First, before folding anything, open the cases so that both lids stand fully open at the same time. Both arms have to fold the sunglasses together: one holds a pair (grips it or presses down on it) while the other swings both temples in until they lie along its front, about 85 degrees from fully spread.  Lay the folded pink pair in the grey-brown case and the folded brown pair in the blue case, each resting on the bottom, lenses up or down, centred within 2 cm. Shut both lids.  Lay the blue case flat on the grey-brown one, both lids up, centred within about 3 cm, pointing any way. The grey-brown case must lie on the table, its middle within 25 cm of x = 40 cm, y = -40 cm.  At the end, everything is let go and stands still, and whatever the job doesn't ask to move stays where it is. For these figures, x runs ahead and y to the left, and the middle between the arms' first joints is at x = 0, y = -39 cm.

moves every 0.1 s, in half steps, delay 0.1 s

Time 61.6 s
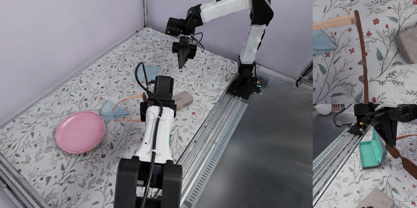C552 R525629398477532408403500525002 L495648356481579558598516510003

L537434550571586533498
L537432547571586533498
L539428543573588535498
L546424539574588534498
L549424532577590535498
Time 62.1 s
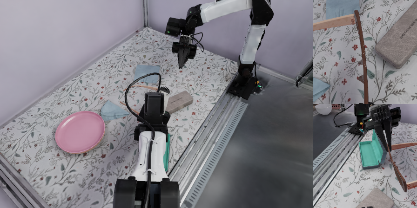C552 R525629398477532408403500525002 L498649359502562579590533471003

L552422527577592535498
L554426522576592537498
L556436518574594537498
L556444510572594538498
L554448504570594539498
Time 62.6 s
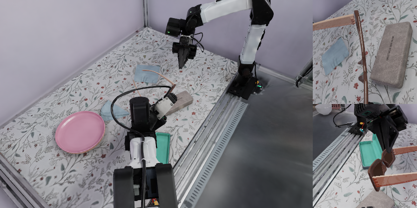C552 R525629398477532408403501525002 L503646363534541585563557447003

L552446501572594538498
L551436507578592539498
L548432510580590539498
L548440520588578539498
L549450529593568540498
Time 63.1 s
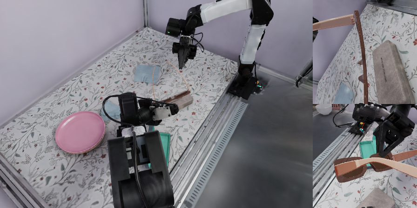C552 R525629398477532408403501525002 L509644366565529570523581446003

L541462535590556535498
L536462538587548532498
L530452530579540526498
L526450521568532521498
L522454504551524514498
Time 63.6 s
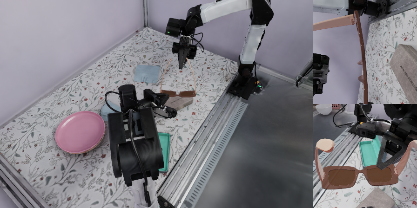C552 R525629398477532408403501525002 L512644375578517560497597476003

L518460498537518508498
L517464493528514505498
L514468493522512504498
L514470493519512504498
L513472494519512504498
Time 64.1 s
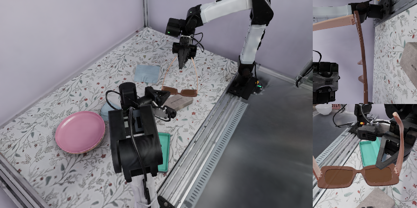C552 R525629398477532408403501525002 L514642376580514558492599488003

L511474495518510502498
L507478495513506501498
L503486498507504500498
L502494499
hold
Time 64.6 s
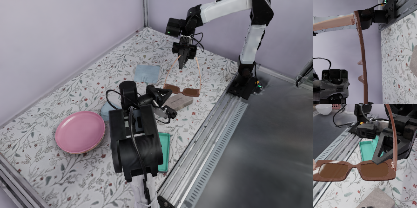C552 R525629398477532408403501525002 L515639375583510555491599496003

hold
hold
hold
R472488488
R446478474
R411462459
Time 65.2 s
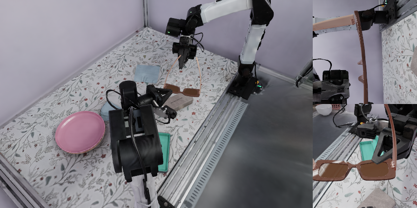C552 R525629398477532408403502525002 L515639375583510555491599497003

R383454449
R388466439
R404478427501506497500
R465492432502506496500
R508496441502508499500
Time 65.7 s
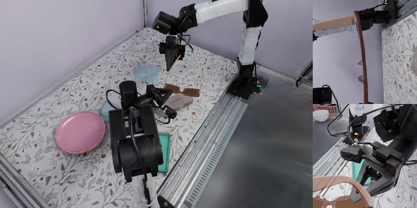C552 R511621385480532407402501522002 L515639375583510555491599497003

R541516460501508502500
R560524471501508504500
R545526477501506512500
R525534480501504512500
R503530486501504512500
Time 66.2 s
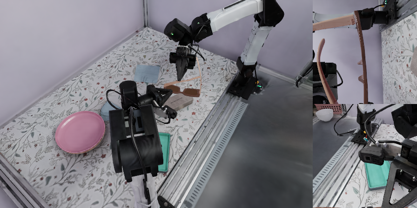C552 R523627377480533408403506524002 L515639375583510555491599496003

R494522492502504511500
R512496518502504511500
R535474544501502512500
R578460536501502512500
R611454524500500507500
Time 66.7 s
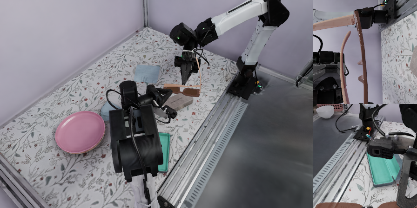C552 R528629378477533408403504525002 L515639375583510555491599496003

R622460484
R610462459
R537478451
R465494456500502493500
R397518484501508494500
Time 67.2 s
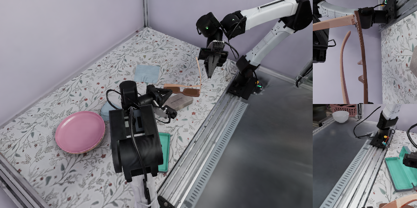C552 R549619374480531407402499521002 L515639375583510555491599496003

R367528504503510501500
R381538511502508506500
R402532516500506514500
R429526513500504517500
R442516508501502519500
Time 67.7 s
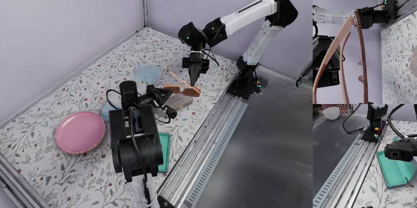C552 R533629373480534408403509524002 L515639375583510555491599496003

R458502507501500519500
R466496507500500517500
R470494506500500514500
R471492508499500513500
R473494506501500512500
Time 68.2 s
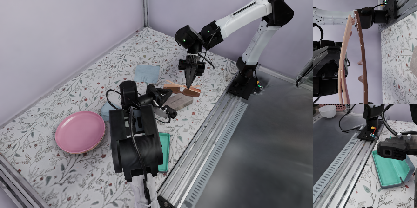C552 R531631373479534408403506524002 L515639375583510555491599496003

R473492506501502512500
R477494506500500510500
R485494503500500507500
R493494500
R497496499
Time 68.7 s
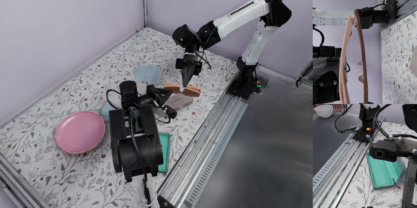C552 R527631374477533408403502525002 L515639375583510555491599496003

hold
hold
hold
R504494519
R505488540
R510482564
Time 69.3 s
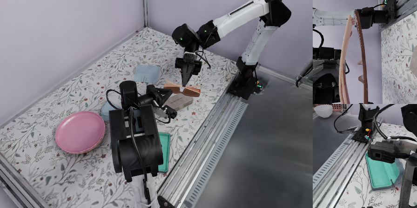C552 R526630375476533408403500525002 L515639375583510555491599496003

R517480578
R523490552498496494500 L500502490485494496498
R529500524497494492500 L499506481467488491498
R529512497497492488500 L499512467444478485498
R524512493498492489500 L498528455424470482498
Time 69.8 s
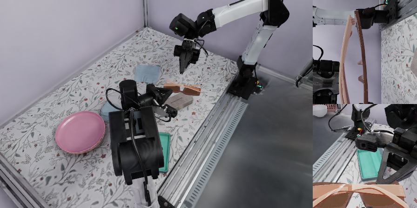C552 R525625387473532409404496527002 L515637375582511556492599492003

R519510492498494489500 L499548445407464481498
R517508493498496489500 L500562444397460481498
R513506494497498492500 L498572441394454483498
R508502494 L496580435391450485498
R505502497 L493584430392446491498
